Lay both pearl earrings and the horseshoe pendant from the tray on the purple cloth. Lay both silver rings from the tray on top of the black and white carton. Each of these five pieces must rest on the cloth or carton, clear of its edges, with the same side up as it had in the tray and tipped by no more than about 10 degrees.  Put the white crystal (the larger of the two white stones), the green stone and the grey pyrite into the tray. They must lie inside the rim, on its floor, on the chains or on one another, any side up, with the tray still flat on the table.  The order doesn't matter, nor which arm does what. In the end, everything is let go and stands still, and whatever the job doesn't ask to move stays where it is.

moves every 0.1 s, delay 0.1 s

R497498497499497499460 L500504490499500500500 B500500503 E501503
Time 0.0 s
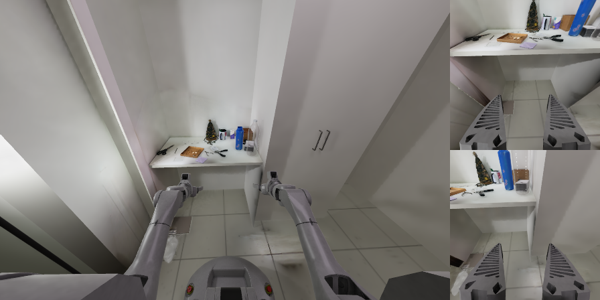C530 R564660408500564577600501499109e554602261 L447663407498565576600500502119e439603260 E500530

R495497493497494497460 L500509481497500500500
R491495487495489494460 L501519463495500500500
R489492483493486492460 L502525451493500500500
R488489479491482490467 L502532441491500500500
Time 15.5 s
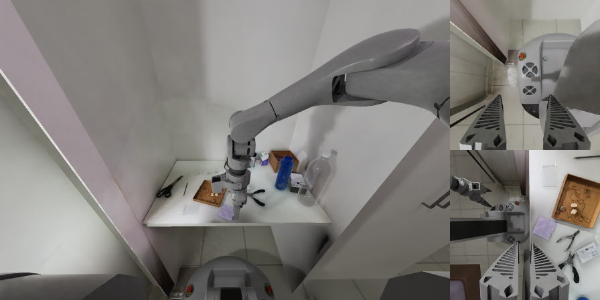C529 R516634336501600500501500600031e579509322 L454734264500598517600500501119e444589193 E500530

B521508501
B520508501
B520509501
B520509501
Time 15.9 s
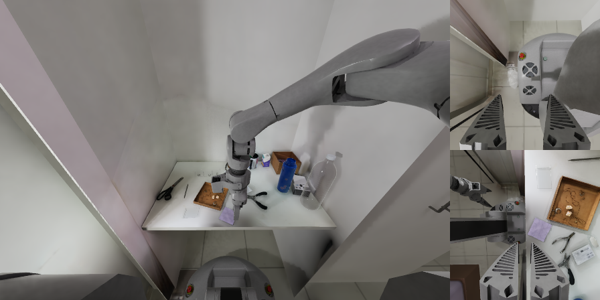C530 R510631339501600500501500600031e574506325 L449731267500598517600500501119e438586196 E500530

B521509501
B521509501
B521509501
B521509500
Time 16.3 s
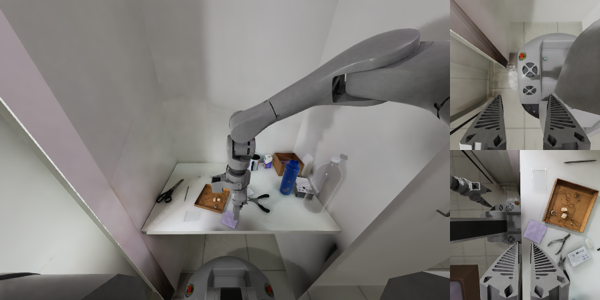C530 R512634338501600500502500600031e575509323 L449735267500598517600500500119e438589196 E500530

B521509501
B521509501
B521509501
B521509501
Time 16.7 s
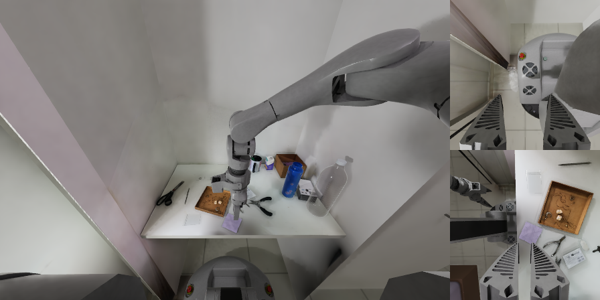C530 R510633338501600500503500600031e573507322 L447733267500598517600500499119e434588196 E500530

B520509501
B520509501
B520509501
B521509501
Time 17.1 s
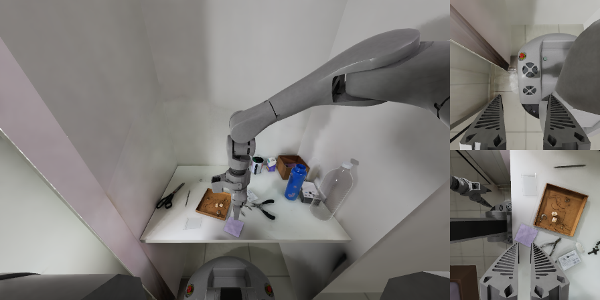C530 R509632336501600500501500600031e572507322 L447732265500598517600500501119e436587194 E500530

B521508501
B521508501
B521509501
B521509501
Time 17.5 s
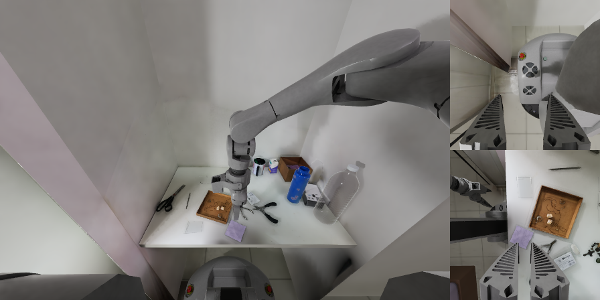C530 R511634337501600500500500600031e575508323 L450734264500598517600500502119e439589193 E500530

B521509501
B521509501
B521509501
B520509501
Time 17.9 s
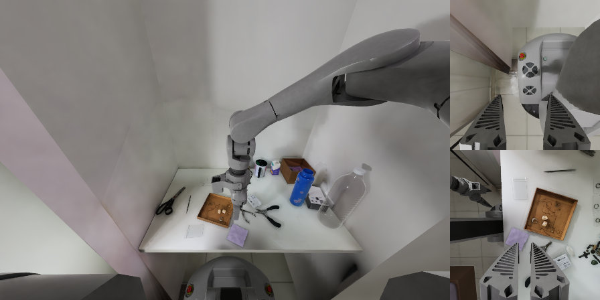C530 R510634338501600500501500600031e574508324 L448734266500598517600500501119e438588195 E500530

B520509501
B520509500
B521509500
B521509501
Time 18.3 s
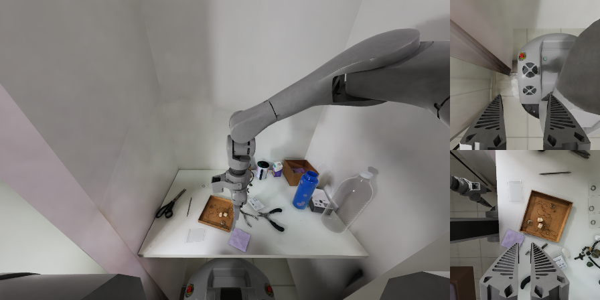C530 R510634338501600500502500600031e574508324 L448734267500598517600500500119e436588196 E500530

B521509501
B521508501
B521508501
B521508501
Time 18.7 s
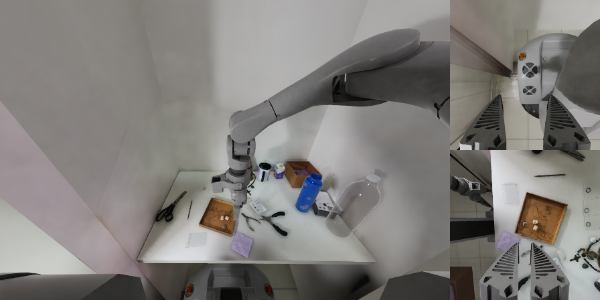C530 R511639336501600500501500600031e574514322 L449740264500598517600500501119e439594193 E500530

B521509501
B521509501
B520509501
B520509501
